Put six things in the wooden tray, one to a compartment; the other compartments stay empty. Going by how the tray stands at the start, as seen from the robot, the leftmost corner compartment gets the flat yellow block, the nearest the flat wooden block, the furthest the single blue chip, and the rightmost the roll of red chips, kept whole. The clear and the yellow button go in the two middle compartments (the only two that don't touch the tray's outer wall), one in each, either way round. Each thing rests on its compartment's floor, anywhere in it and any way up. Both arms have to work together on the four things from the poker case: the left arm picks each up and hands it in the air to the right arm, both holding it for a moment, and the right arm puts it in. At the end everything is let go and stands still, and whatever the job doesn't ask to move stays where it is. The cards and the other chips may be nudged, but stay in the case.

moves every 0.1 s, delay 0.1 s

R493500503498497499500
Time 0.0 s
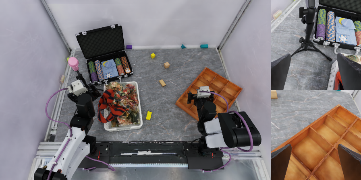C561 R588716371504510599598479498084 L428696363465520592590482539084

R486499506496495499500
R467498512490487498484
R449493520488481497484
R432495520482474495488
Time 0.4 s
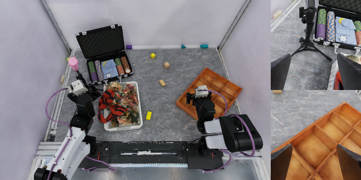C561 R584717372498515599598479505075 L428696363465520592590482539084

R423507513476470492500
R419519499471468489500
R419521489471467488500
R421524477470467486500
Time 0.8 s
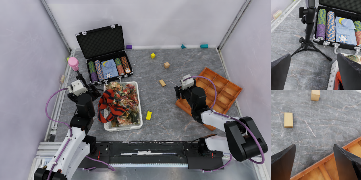C561 R560714379472531591591477536069 L428696363465520592590482539084

R424525468471466486500
R430522457472466485500
R434520450473466485500
R441518440474467485500
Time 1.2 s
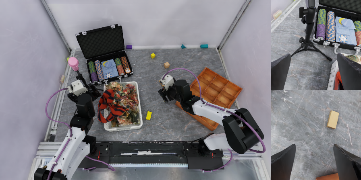C561 R536719371451556566570481568069 L428696363465520592590482539084

R445517434475467485500
R456515431477469485500
R464513433478471486500
R477509446483477489500
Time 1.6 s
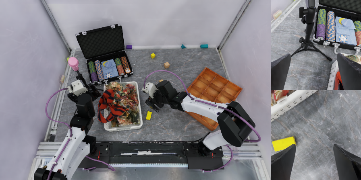C561 R518723354444575534543491590069 L428696363465520592590482539084

R486506458487482491500
R494503474492489495500
R497499485495493497500
R496496492498495499500
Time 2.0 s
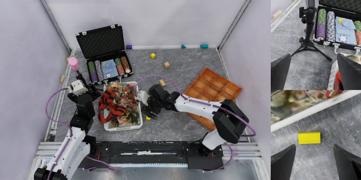C561 R515726343447583516528500596069 L428696363465520592590482539084

R495495495499496500500
R494494497499496501500
R493494497500496501500
R494494498500497501500
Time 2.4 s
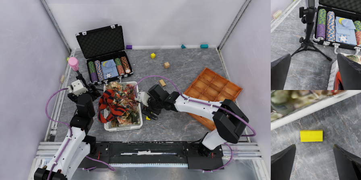C561 R515726342448584514527501596069 L428696363465520592590482539084

R496497498
R499500498
hold
hold
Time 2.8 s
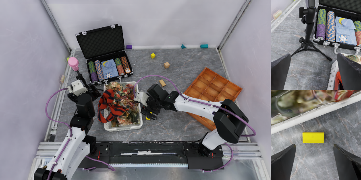C561 R513725341447584513525501597069 L428696363465520592590482539084

hold
R500504500
R499508500
R498519499
R497528498
R498534498
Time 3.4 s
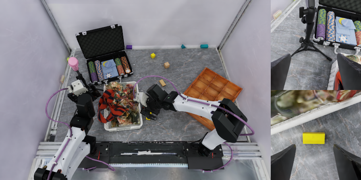C561 R513728341447584512524501597069 L428696363465520592590482539084

R499535498
R499525501502503502500
R497516503502503503500
R497507504503503503500
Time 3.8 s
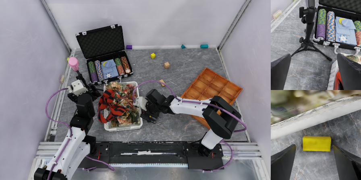C561 R513737339448585510523502597069 L428696363465520592590482539084

R498504504502503503500
R501504502501503501500
R503505500
R503506500
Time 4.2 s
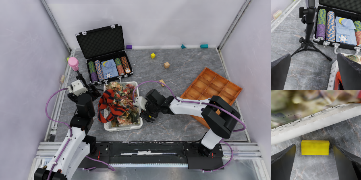C561 R512737340446584512523501597069 L428696363465520592590482539084

R504506500
R503505500
R503504501
R501501502
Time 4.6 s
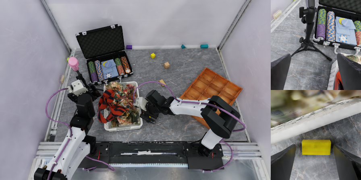C561 R513738340447584512525502597069 L428696363465520592590482539084

R500500502
hold
hold
hold
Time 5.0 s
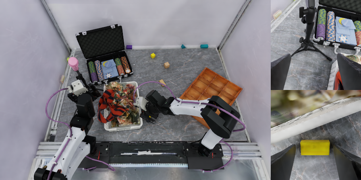C561 R513738340447584513526501597069 L428696363465520592590482539084

hold
R501500499500499500470
R501500499500499500470
R501500499500499500478
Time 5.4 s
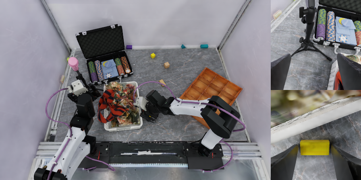C561 R513738340447584513526501597049 L428696363465520592590482539084

R500500499500499500490
R500500499500499500490
R500500499500500500490
R500496499 L502493499
R500493499 L504487498
R500482499 L510469497500500500461
R500470500 L516448497501500500461
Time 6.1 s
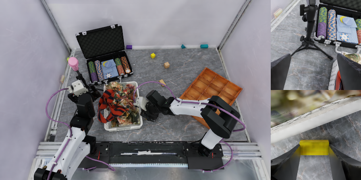C561 R513738340447584513526501597049 L429696363465522591591483539079

R505457503 L521436504499501501472
R506445510501502501490 L521439509494501503500
R517447519502505500490 L520467522483503507500
R530455525501507498490 L520488533475507510500
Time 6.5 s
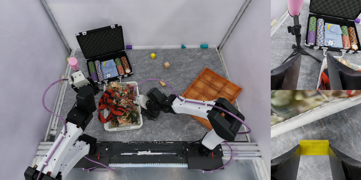C561 R513730341448584513526501596049 L436677365469522593592484534046

R547471531499510495490 L521507543470510510500
R557480533498512494490 L522516548468514509500
R562484531498512494490 L520524550467516506500
R564483529498512495490 L520529550467518504500
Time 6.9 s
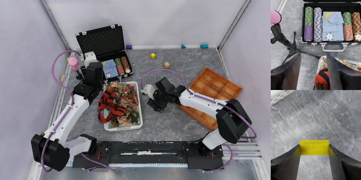C561 R527724351454587519539500592049 L443681381473546584596503529046

R564481525499512497490 L519535548468519501500
R564480522499511497490 L518543547468519499500
R565481516498511498490 L515553541468518496500
R565481511498511498490 L512559537468518494500
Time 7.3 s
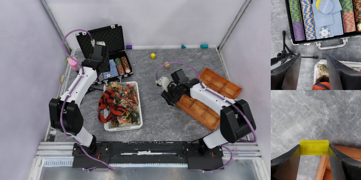C561 R548723359463590524554500584049 L447694398483572568598511514046

R558482506498510499490 L509558529471516492500
R551482502498508499490 L508554523474515491500
R535482500499504500490 L507539513480512492500
R524483499500502501490 L506525507486510493500
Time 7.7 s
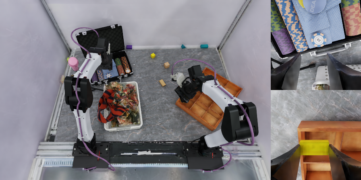C561 R568722362470592525566501575049 L448715410494589545600507500046

R511484499 L505508501492507495500
R504485499 L505496499497505496500
R500484500502499502490 L503491500499503498500
R499484501502499502490 L502491501500503498500
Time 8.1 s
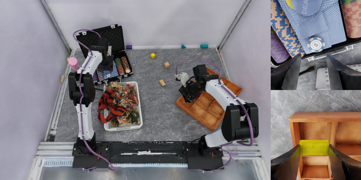C561 R572722362471593524567502574049 L449721410500593536600502494046

R499484501502499502490 L501491502
R499484502502499502490 L501492503
R499486502503500502490 L501493502
R500491501 L500496501
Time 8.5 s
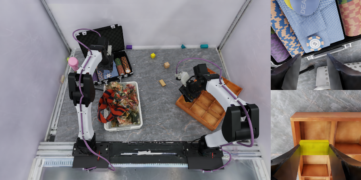C561 R572720362471592525567501575049 L450719411501593536600501493046

R500498499
R500502499
R500502500
R500502500
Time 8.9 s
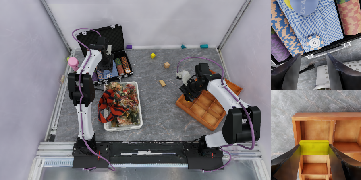C561 R572718362470592526567501575049 L450719411502593536600501492046

R500502500
R500502501
R500502500
R500502500
R500502500
R500502500
R500502500
hold
R500502500
R500502500
hold
R500502500
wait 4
R501502501 L501503501
R501504501 L501505501
R500510501 L501511502
R500515500 L501516502
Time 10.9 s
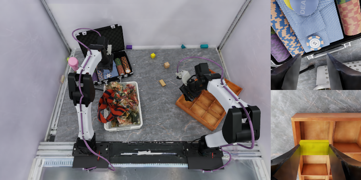C561 R572718362470592526567501575049 L450719411502593536600501492046

R500523499 L502523501
R500528500 L502530499
R500530501 L501533496
R500531503 L501531496
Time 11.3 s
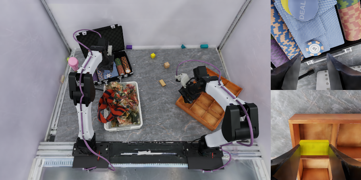C561 R572725361470592524567502574049 L450723412502593537600501492046

R500526504 L501525496
R500521504 L501519497
R500513504 L501514497
R500508504 L501512496
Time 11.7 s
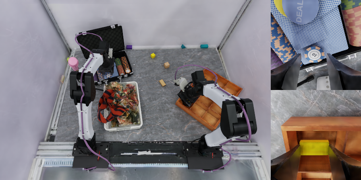C561 R572734361470592524567503574049 L450728412502593537600501492046

R501504503 L501512495
R501503502 L501511494
R501502500 L500510493
R500502499 L500506495
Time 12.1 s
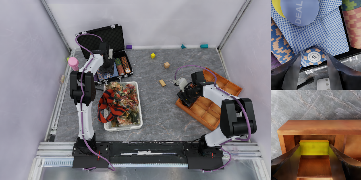C561 R572735362469592526567501574049 L450730412502593537600501492046

R500502498 L500506495
R501502498 L500504496
R501502498 L500502497
R501501498 L500502497
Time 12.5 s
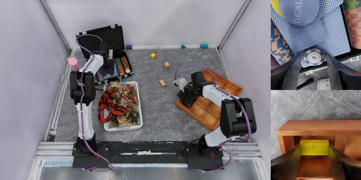C561 R572735362469592526567501574049 L450731412502593537600501492046

L500502497
L500502497
L500502497
L500502497
R500499500500500500514 L500502497499499500481
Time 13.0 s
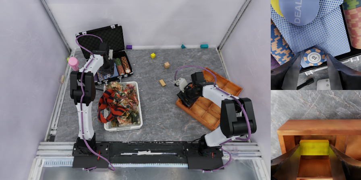C561 R572736362469592526567501574049 L450731412502593537600501492046

R500499500500500500509 L499502497499499500481
R500499500500500500507 L499502497499499500486
L498502497499499501490
L498502497499500501490
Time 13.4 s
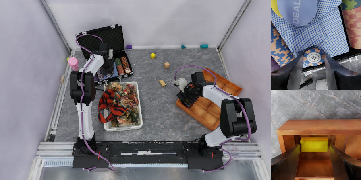C561 R572736362470592526567501574054 L451731412503593537600500492037

L498502496499500501490
R500496500 L498498497
R500491500 L499493497
R500480500 L499479497
R500468500 L499465496
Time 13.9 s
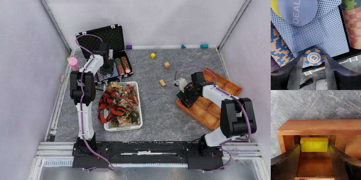C561 R572735362470592526567501574055 L451731412503593537600500492037

R496454505501500502500 L506449498500498498490
R493444510504501505500 L513436502504497494490
R484444520508501510514 L530438509508494485490
R476448525510502515514 L546443512510492478490
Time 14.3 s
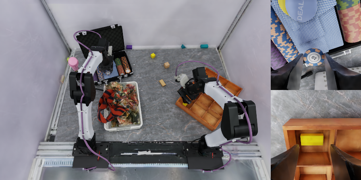C561 R571726365469591528567500574058 L451722413504593537600498494037

R465454533513501522510 L564448518512492468490
R458456540516501526500 L577448525515491461490
R452454547520499530500 L583445528517492456490
R449451553523498533500 L585442528517493453490
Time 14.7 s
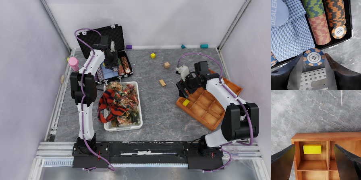C561 R565716372456582537569504573070 L466716417521588543597475503037

R447449552524494534500 L584443518514497451490
R446448548524491534500 L584441513512500450490
R447448538523488533500 L581439503510504449490
R448448530523485532500 L579433495509508449490
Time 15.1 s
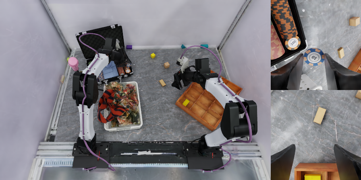C561 R553707385436559550566509574070 L487712421549570551579439507037

R450449518522482530500 L574429483507513449490
R453451510521480528500 L569424473505516450490
R457451501520477525500 L561421460503521453490
R461450494520476523500 L554420449502525455490
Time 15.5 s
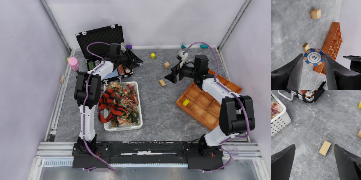C561 R541696392418531549554512583070 L506707416576545547547412507037

R467454489519476519500 L543421442502528461490
R471459484517478516500 L534424437502530465490
R478468485514482511500 L523432446503526473490
R483475486510485508500 L514440455505521480490
